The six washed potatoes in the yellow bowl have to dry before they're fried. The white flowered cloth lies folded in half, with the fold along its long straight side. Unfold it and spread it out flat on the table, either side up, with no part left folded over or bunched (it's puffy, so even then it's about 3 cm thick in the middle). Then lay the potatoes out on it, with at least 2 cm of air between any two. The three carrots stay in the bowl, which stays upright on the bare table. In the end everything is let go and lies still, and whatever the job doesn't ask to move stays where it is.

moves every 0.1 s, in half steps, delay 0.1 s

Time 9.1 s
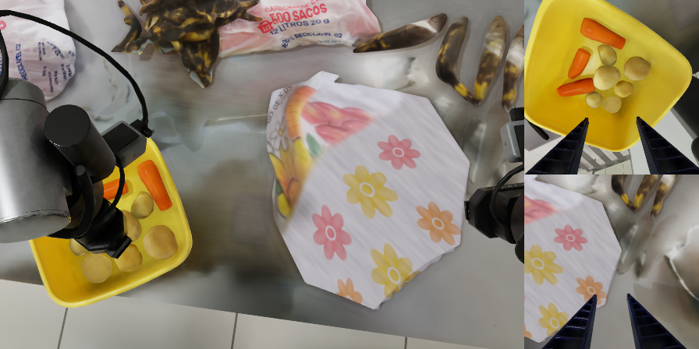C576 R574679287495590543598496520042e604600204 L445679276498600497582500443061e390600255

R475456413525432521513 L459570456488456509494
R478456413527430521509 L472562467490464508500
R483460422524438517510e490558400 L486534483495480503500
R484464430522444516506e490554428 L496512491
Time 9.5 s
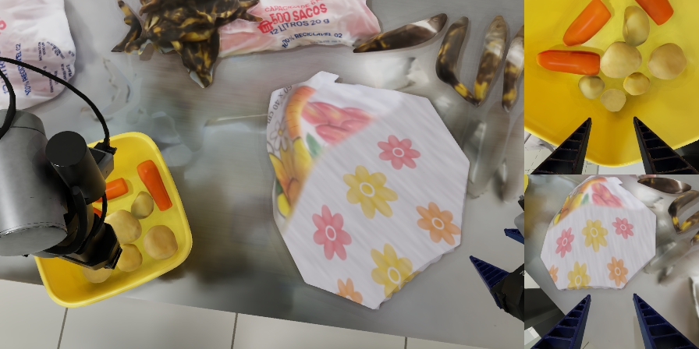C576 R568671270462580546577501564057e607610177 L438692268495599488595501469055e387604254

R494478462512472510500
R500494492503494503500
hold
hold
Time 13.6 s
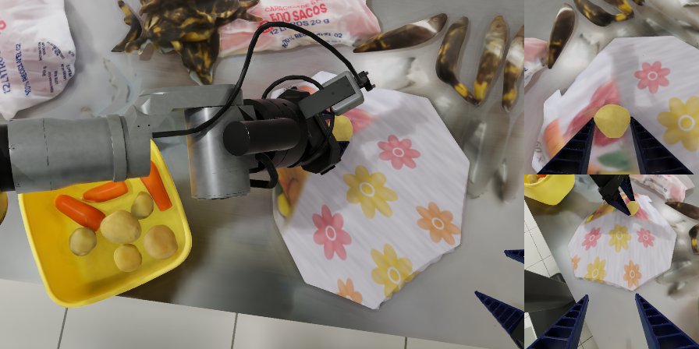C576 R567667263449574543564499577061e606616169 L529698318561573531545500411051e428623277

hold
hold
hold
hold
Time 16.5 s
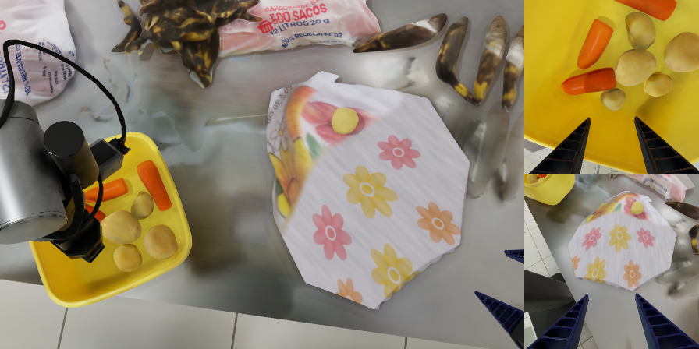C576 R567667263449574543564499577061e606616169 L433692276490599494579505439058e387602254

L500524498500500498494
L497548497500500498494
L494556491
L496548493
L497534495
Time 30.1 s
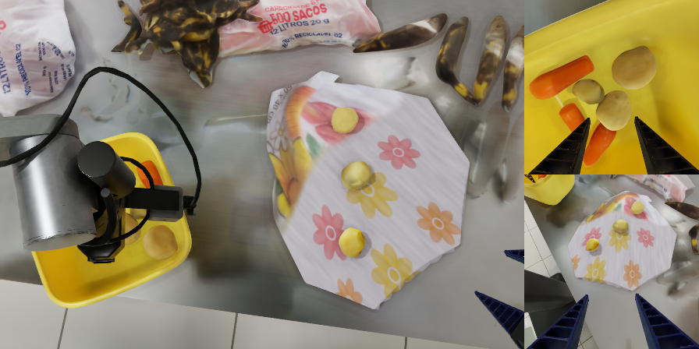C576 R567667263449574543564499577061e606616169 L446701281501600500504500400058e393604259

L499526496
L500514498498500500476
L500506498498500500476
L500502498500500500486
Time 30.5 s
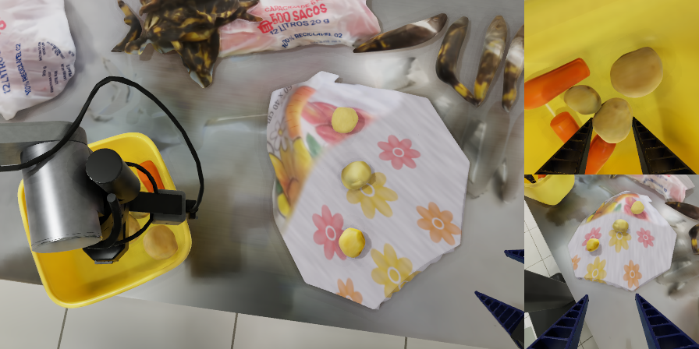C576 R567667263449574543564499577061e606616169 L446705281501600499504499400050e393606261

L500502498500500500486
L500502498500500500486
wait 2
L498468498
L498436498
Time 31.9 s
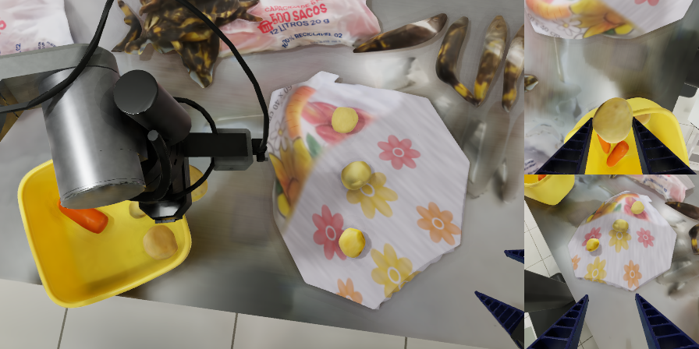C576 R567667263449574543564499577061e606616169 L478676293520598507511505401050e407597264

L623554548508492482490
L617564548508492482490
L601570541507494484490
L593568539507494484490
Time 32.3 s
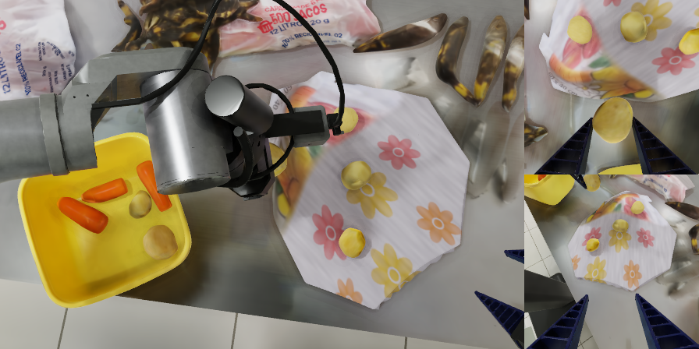C576 R567667263449574543564499577061e606616169 L503687303532594515517510402050e423604272

L552560523502496491490
L521552510
L506526507500500500515
L502508502500500500515
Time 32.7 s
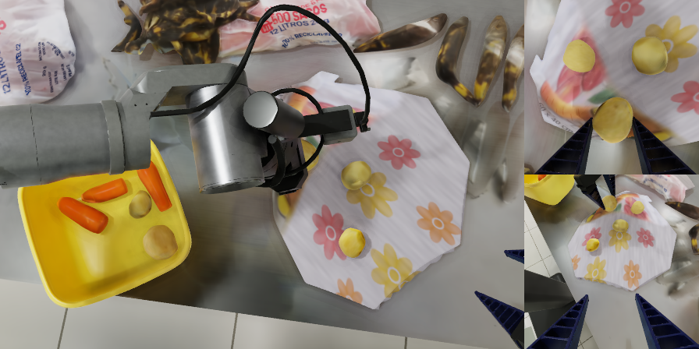C576 R567667263449574543564499577061e606616169 L513698308537591517519510402051e431611275

L500500500500500500512
hold
hold
hold
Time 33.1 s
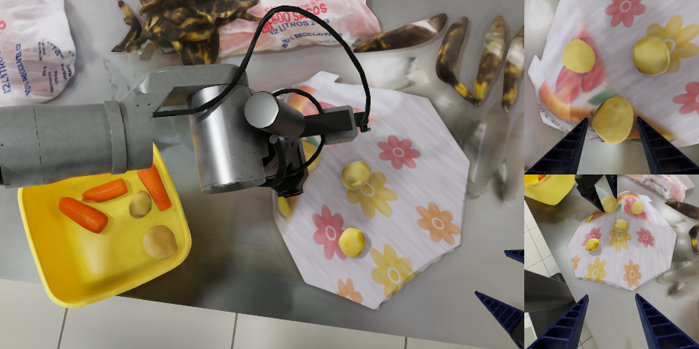C576 R567667263449574543564499577061e606616169 L513698308537591517519510402063e431611275

L493470495
L486440491
L458414477501510504500
L429410458498520511500
L406420447497526513500
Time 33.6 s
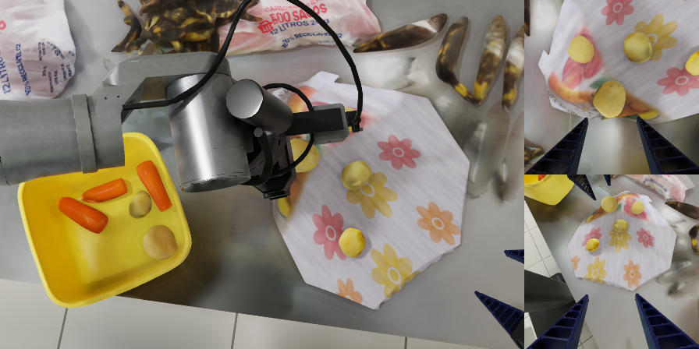C576 R567667263449574543564499577061e606616169 L506687304534593514515509402063e424605272

L396434439497528513500
L383460434495526515500
L380474432495526515500
L378492431495526515496
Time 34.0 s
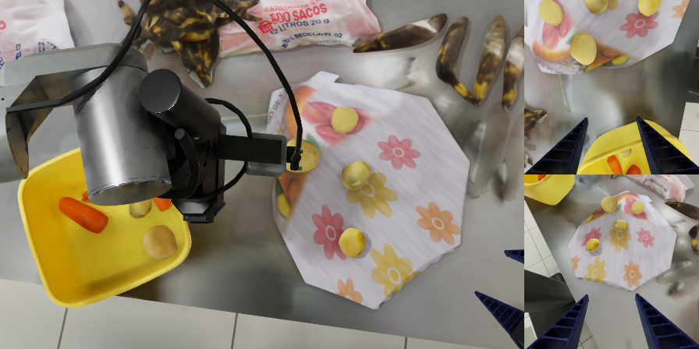C576 R567667263449574543564499577061e606616169 L483676291526596505495506400064e407599265

L378502433495528515500
L403544442495528515500
L430582452495524513500
L466592467494516510500
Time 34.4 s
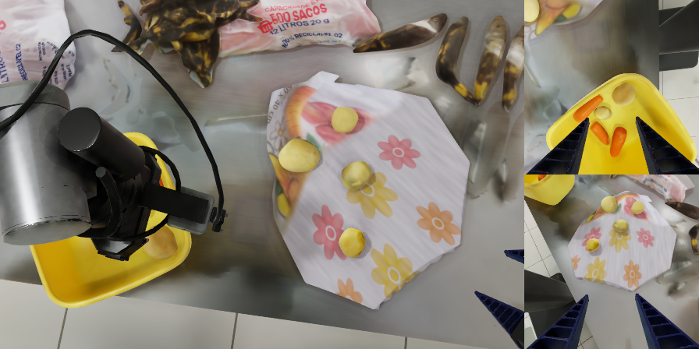C576 R567667263449574543564499577061e606616169 L462680279516599498475502403061e394599258

L494580483497506505500
L505544493
L501514494
hold
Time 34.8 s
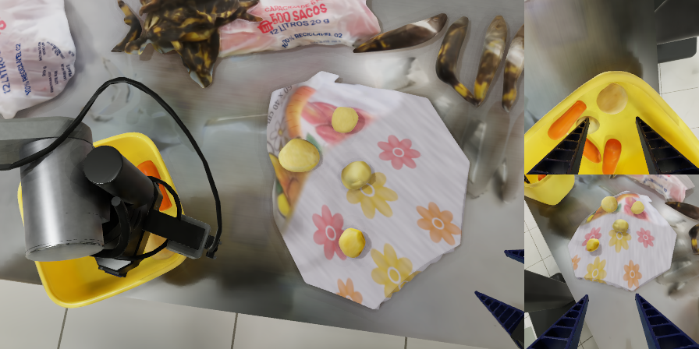C576 R567667263449574543564499577061e606616169 L459693276512599495470499405061e394603260

hold
L504522499
L508546498498502500500
L505554493
L505548497
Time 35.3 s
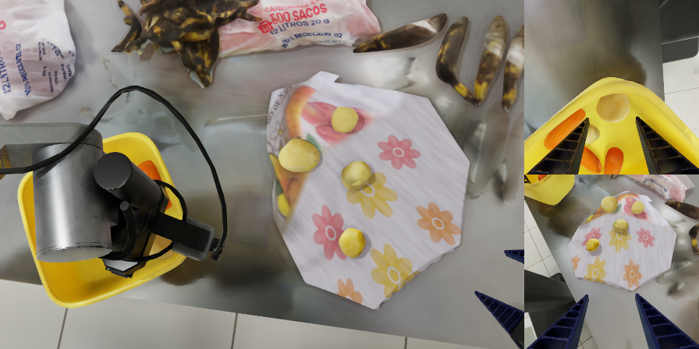C576 R567667263449574543564499577061e606616169 L461698276512599495469499405061e395605262

L503534497
L501524496
L500510500500500500476
L500504498500500500476
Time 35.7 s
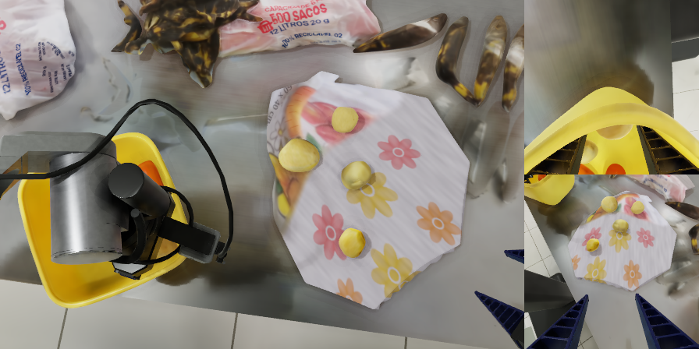C576 R567667263449574543564499577061e606616169 L461705276512599495469499405056e397608264

L500500500500500500486
L500500500500500500489
L500500500500500500489
L500500500500500500489
L496470501
L493438504
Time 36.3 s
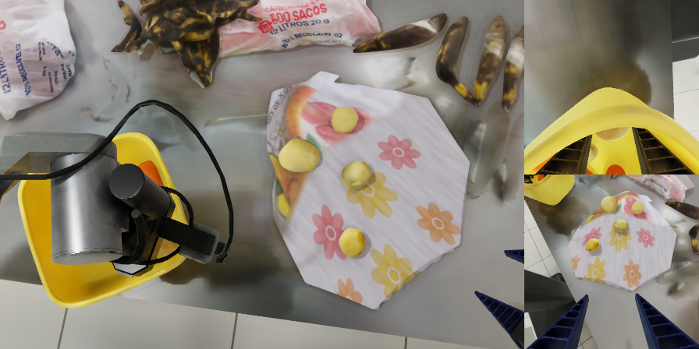C576 R567667263449574543564499577061e606616169 L461704275512599494469498405049e397607263

L490394512503496495490
L489370513503492493490
L525370519506488490490
L562382521506486488490
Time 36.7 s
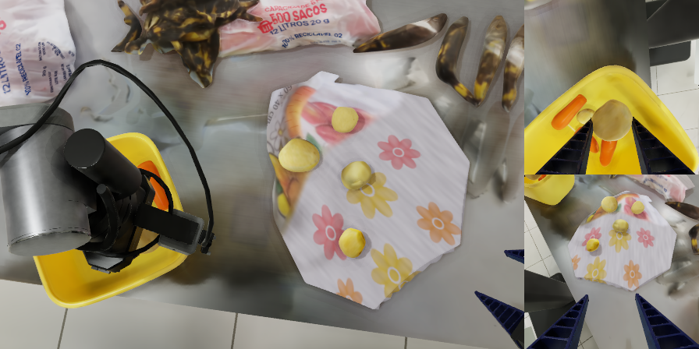C576 R567667263449574543564499577061e606616169 L460684276515599494473498404049e393601258

L607432519503486487490
L633478519503484487490
L638522514502486489490
L635540517504486489490
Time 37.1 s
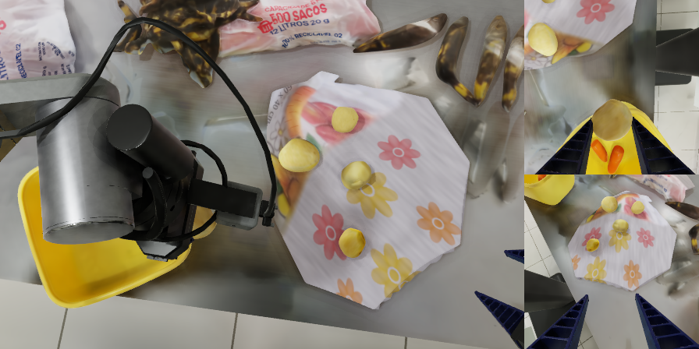C576 R567667263449574543564499577061e606616169 L482673279524597498484502401049e405597263

L620568514502486489490
L610586514500486490490
L589592513500486492490
L576588512500486492490
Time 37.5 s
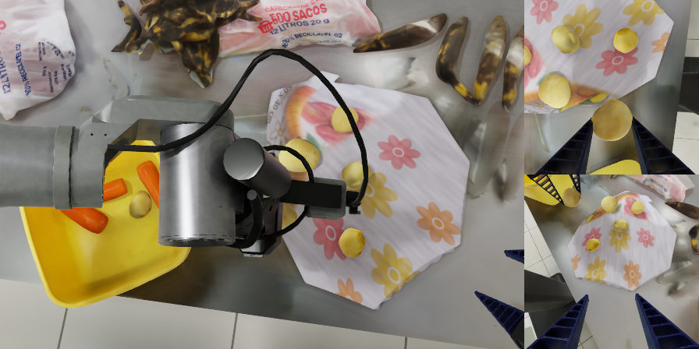C576 R567667263449574543564499577061e606616169 L507687283532595503495505400049e424602271

L543572509499492496490
L517556504
L505528503500500500515
L502508500500500500515
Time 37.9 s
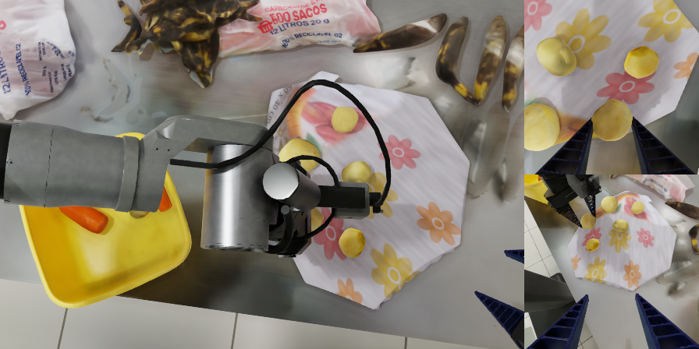C576 R567667263449574543564499577061e606616169 L515700284534594504500505400050e433608274

L500500502500500500511
hold
hold
hold
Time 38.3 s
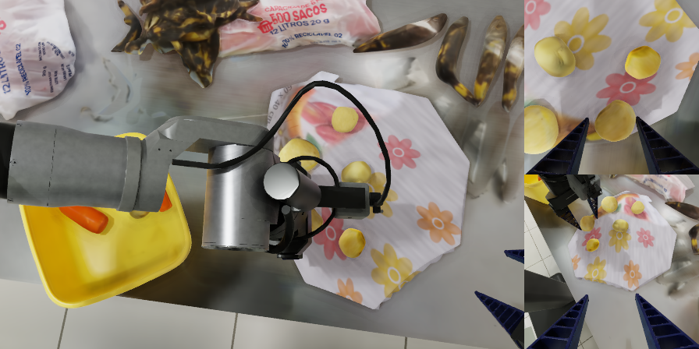C576 R567667263449574543564499577061e606616169 L515701284534594504500505400061e433609274

hold
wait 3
L491468498
L483438498
L452410507501492504500
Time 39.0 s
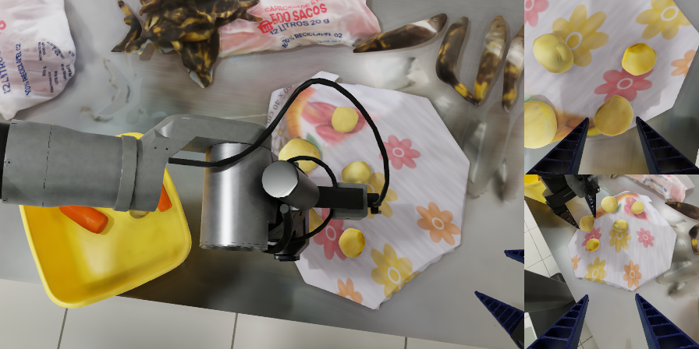C576 R567667263449574543564499577061e606616169 L513697283533594503500504400061e431607274

L420402510500486508500
L394410511500484510496
L381426510499484513500
L369452509497484515495
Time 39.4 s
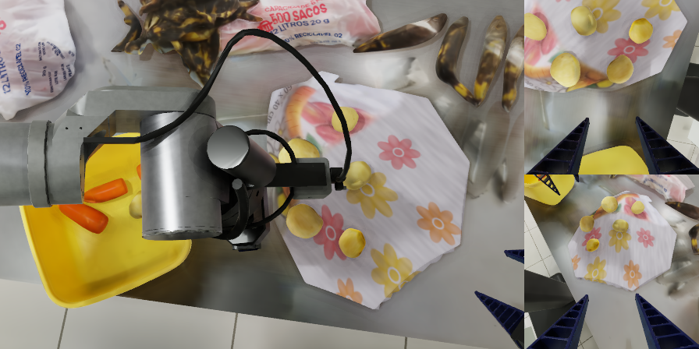C576 R567667263449574543564499577061e606616169 L495680285526596505509503400060e417597268

L365468510499484513500
L360490505499482513495
L356502506497482515500
L380546506497484515495
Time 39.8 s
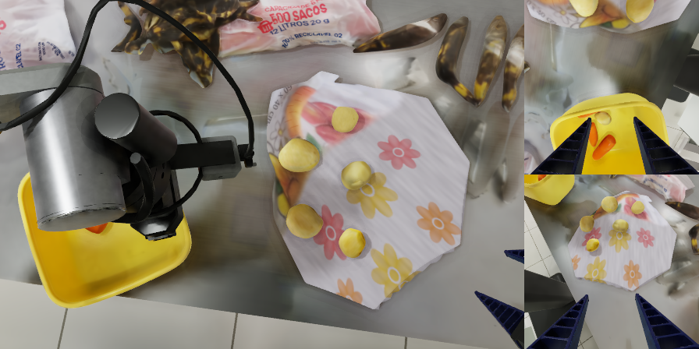C576 R567667263449574543564499577061e606616169 L467674287516599506521503402054e400595260

L410582508497484513500
L453592500496488509500
L486582501497494505500
L502546498
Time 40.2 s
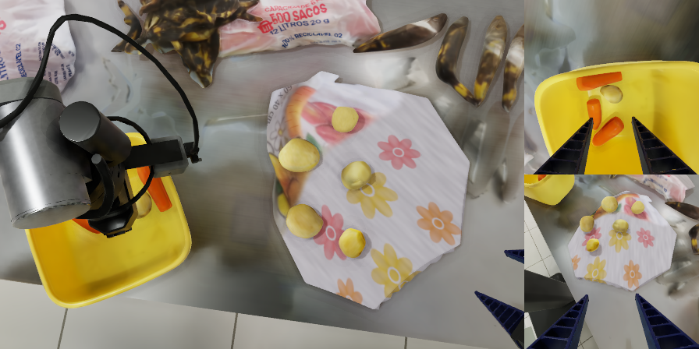C576 R567667263449574543564499577061e606616169 L452689289508600506530504405051e394599258

L499516496
hold
hold
L504522507
L505544513504498499500
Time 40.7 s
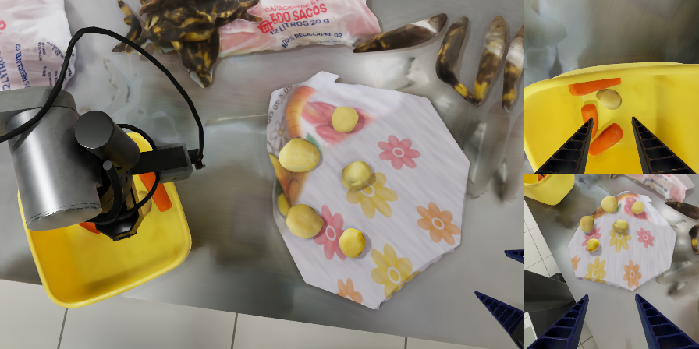C576 R567667263449574543564499577061e606616169 L453693289507600505530503405051e395601260

L500554508
L500548502
L500536500
L500524500
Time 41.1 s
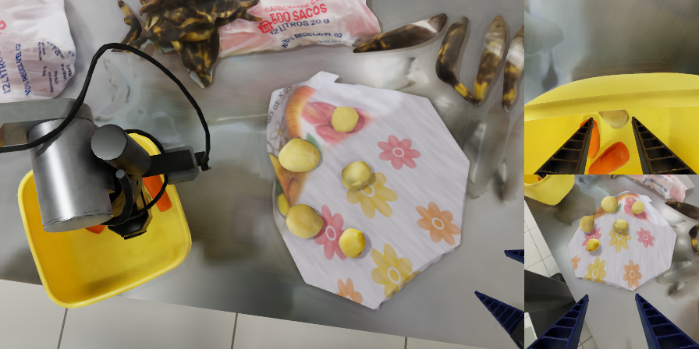C576 R567667263449574543564499577061e606616169 L453703290507600507530504405051e397604262

L500512500500500500474
L500504500500500500474
L500500500500500500484
L500500500500500500484
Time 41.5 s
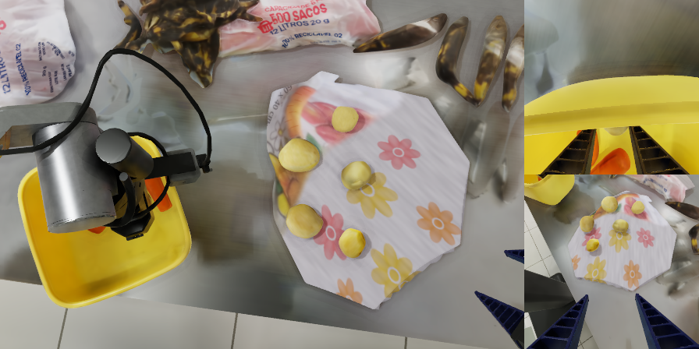C576 R567667263449574543564499577061e606616169 L453705290507600507530504405041e397605263

L500500500500500500484
hold
L498468498
L495436497
L496394499503498495490
L495372495506494490490
L527372519509492486490
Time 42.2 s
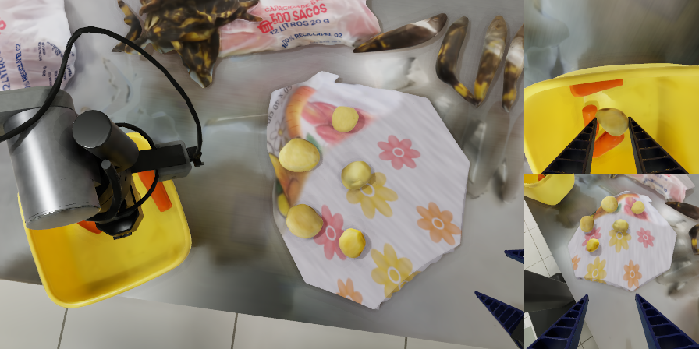C576 R567667263449574543564499577061e606616169 L452690289508599506532503405041e395600259

L558384538511492485490
L592430565513492483490
L614472579511490483490
L621496582507490484490
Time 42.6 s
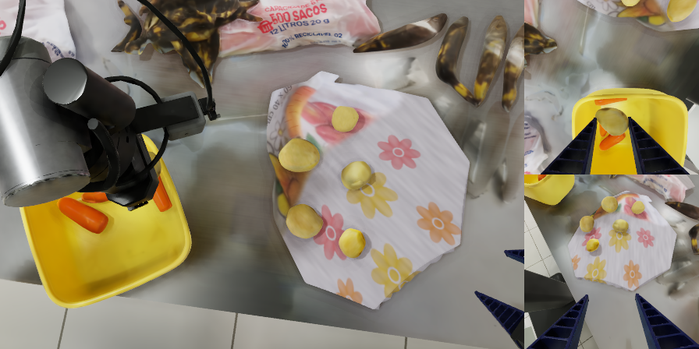C576 R567667263449574543564499577061e606616169 L466672298519597514538506408041e399595258

L621496584508490482490
L617512583508490482490
L616526581509490484490
L604558571509488484490
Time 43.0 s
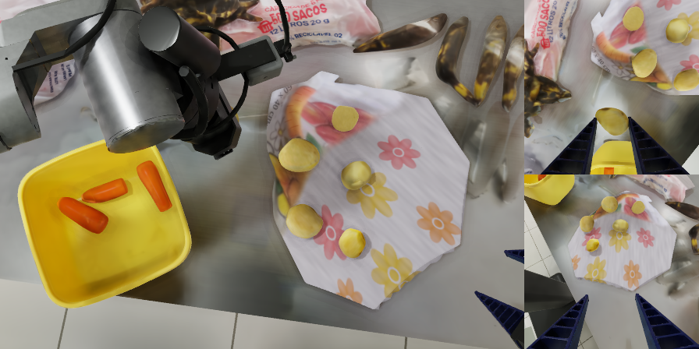C576 R567667263449574543564499577061e606616169 L491673315529593521545506411041e416599268

L592582565509488484490
L564600547505490487490
L549600534505492487490
L523582520503494493490
